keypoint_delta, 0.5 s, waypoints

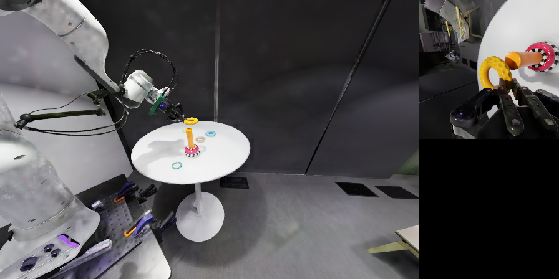R -158 259 711, 75 66 -4, -66 75 8, 14. Camera 498, 0 49 87, 100 1 0

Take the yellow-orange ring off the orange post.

R503483583491512523508492516
